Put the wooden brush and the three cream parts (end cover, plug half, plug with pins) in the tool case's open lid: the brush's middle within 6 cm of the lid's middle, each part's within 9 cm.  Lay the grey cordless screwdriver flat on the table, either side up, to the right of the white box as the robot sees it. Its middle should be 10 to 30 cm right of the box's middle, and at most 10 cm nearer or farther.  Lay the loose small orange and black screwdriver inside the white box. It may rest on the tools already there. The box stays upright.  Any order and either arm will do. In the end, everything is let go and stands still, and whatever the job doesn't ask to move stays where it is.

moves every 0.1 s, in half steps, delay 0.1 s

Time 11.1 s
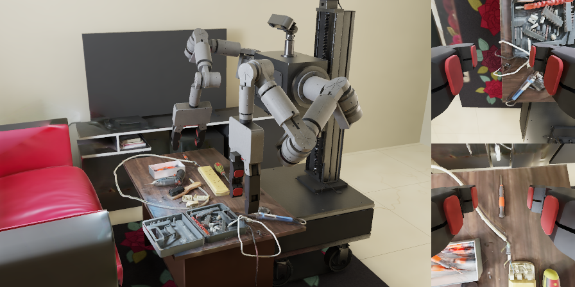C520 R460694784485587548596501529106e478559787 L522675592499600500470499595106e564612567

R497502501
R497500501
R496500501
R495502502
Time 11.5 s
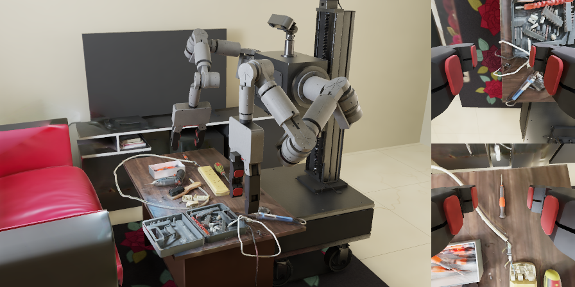C520 R460694785485587548596501529106e477559788 L522675592499600500470499595106e564612567

R495502502
R496500501
hold
hold
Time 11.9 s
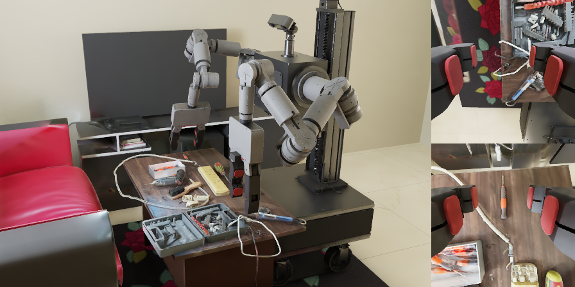C520 R459694785485587548596501529106e477559788 L522675592499600500470499595106e564612567

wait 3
R498510506500500500496
R495518513
R496524516500498500491
R498522512500496500489
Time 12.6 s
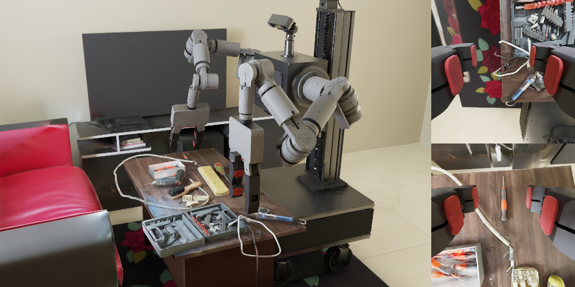C520 R458696787485587548596500529096e476560789 L522675592499600500470499595106e564612567

R498520510500498500490
R497520509500498500491
R497522509500498500489
R498522510500498500491
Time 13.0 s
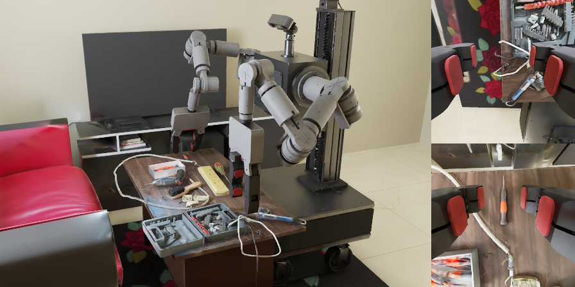C520 R458701789484587547595500531049e475562789 L522675592499600500470499595106e564612567

R500522506500498500507
R499522504498500499488
R499520502500500500506
R499520502500500500489
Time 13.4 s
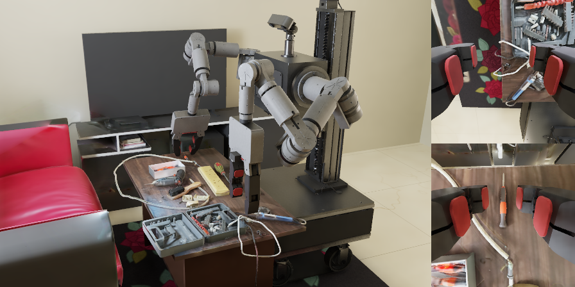C520 R457705790484587547595500532053e474564789 L522675592499600500470499595106e564612567

R500518500
R500512500500500500492
R500506500500500500492
R500504500500500500505
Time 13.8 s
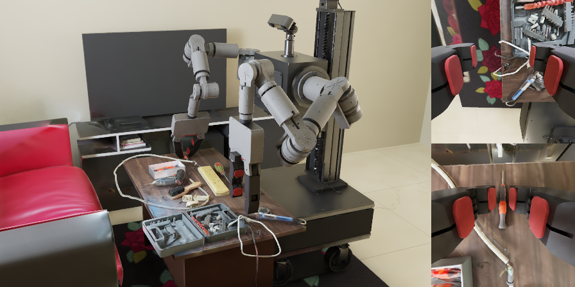C520 R458708790484587547595500532041e474566789 L522675592499600500470499595106e564612567

R500504500
R500504500
R500504500
R500504500500500500496
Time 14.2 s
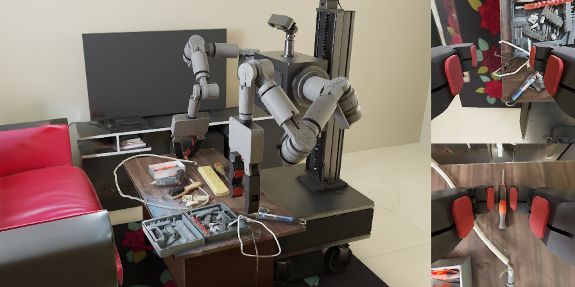C520 R457709790484587547595500532041e474567789 L522675592499600500470499595106e564612567

R501504498500500500493
R501504498
R501506498500502500475
R501506498500502500473
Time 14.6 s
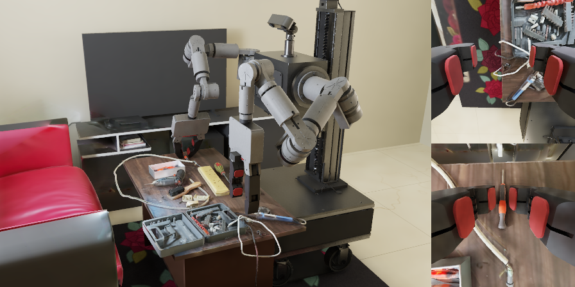C520 R458709790484587547595500533014e474567788 L522675592499600500470499595106e564612567

R501506498500502500494
R502502501500500500494
R502502501
hold
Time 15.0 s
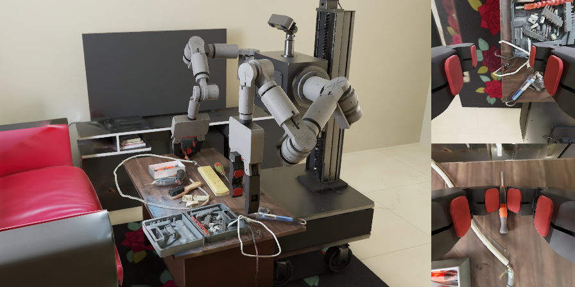C520 R458710790484587547595500532003e473568788 L522675592499600500470499595106e564612567

R500502500
R499504502
R499494502
R499484502
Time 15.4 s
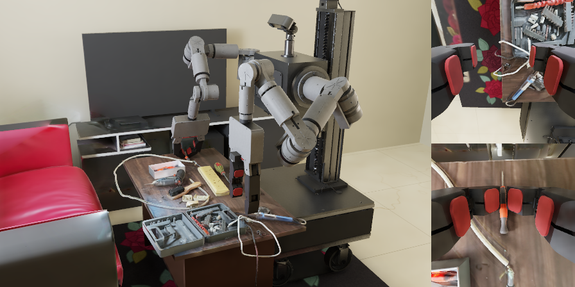C520 R458711791484587547595500532003e473567788 L522675592499600500470499595106e564612567

R500462500
R500442500
R499440502
R499444504
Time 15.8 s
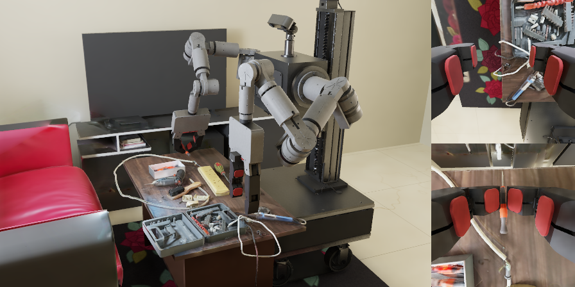C520 R458702791484587548595500532003e474563790 L522675592499600500470499595106e564612567

R499448502
R497448501
R499470502
R499492502e509486499
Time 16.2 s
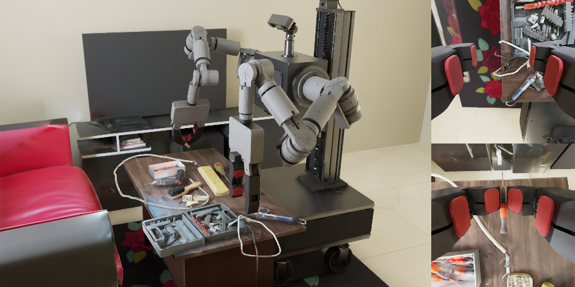C520 R457691791484586547595501532003e477556794 L522675592499600500470499595106e564612567

Re508492496
R499502502
R500500500
R500500500
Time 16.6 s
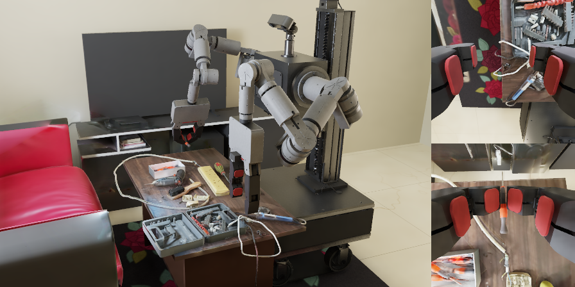C520 R458692792485587548595499532003e477555794 L522675592499600500470499595106e564612567

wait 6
R494502498500496500498e499500502
R475506493498484499498e495502509
R452510485497468497498e491502520
R436514472497454497498e489504526
R425516460497442497498e486506533
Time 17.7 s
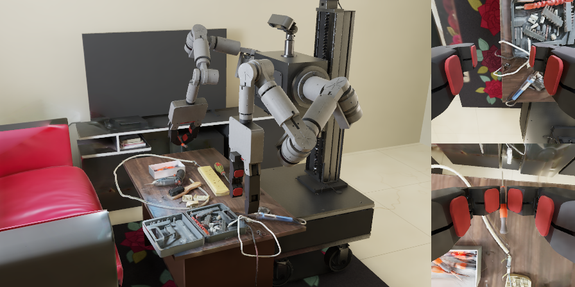C520 R451693789478588543588499548003e476555797 L522675592499600500470499595106e564612567

R424514445495432496498e485506541
R430514430495422496498e485506548
R439510414496418499498e486508546
R460506405497416501498e486510546
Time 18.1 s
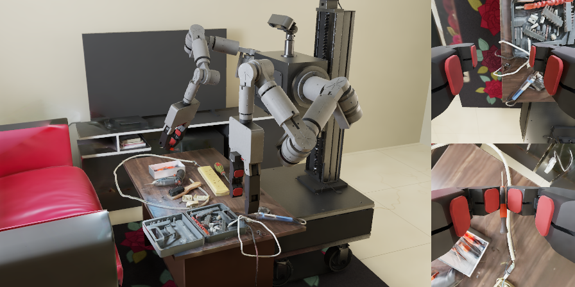C520 R436695776462589524552499586003e473556805 L522675592499600500470499595106e564612567

R477498398497416501498e487510547
R497494397499420502498e490510545
R511488398498424506498e491510542
R525486407498432506498e495508538
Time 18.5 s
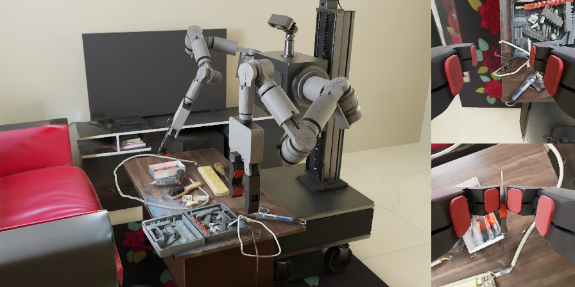C520 R432695755454589496493500600002e471558815 L522675592499600500470499595106e564612567

R525482424497444508498e497506533
R525486443498458506498e498504525
R515490465499476504498e499502515
R507496488499492502498e500500506
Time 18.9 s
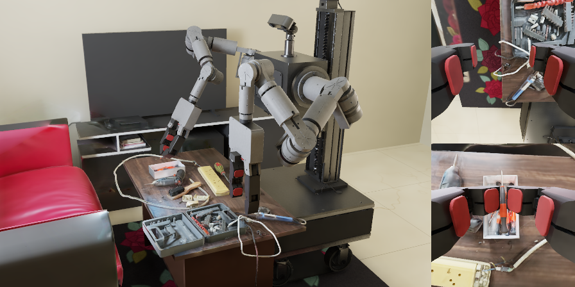C520 R437692740455587478457500590002e470559820 L522675592499600500470499595106e564612567

hold
hold
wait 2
R500510500
R499518502
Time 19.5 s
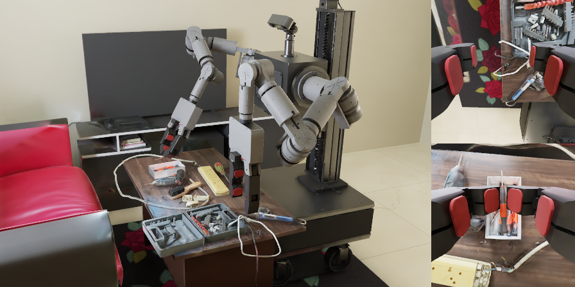C520 R438692739455586477455500589002e470560821 L522675592499600500470499595106e564612567

R500522500
R500522500
R500524500e500502487
R500524500e501498485
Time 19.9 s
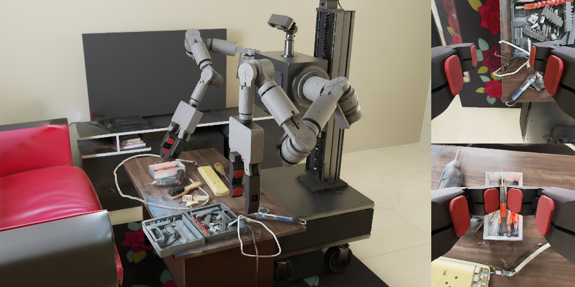C520 R438697740455587477455500589002e469562820 L522675592499600500470499595106e564612567

R501516498
R501510498
R500508500
R500508500
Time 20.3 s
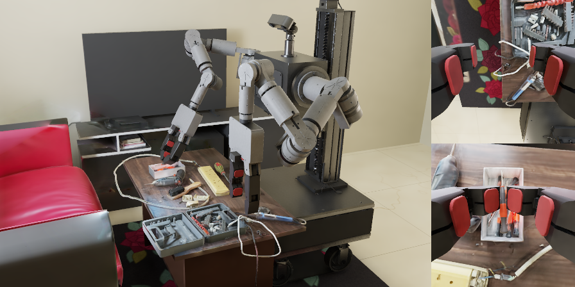C520 R438700739455586477455500589002e469563817 L522675592499600500470499595106e564612567

R502502501500500500526
R500498500500500500526e509482493
R498496499500500500521e512478491
R501494498
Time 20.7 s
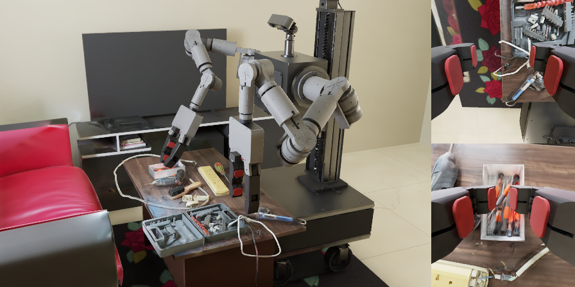C520 R438701740456587477455500589030e469562816 L522675592499600500470499595106e564612567

R500492500500500500506
R500494500500500500510
R500488500500500500506
R500480500500500500512e515470499
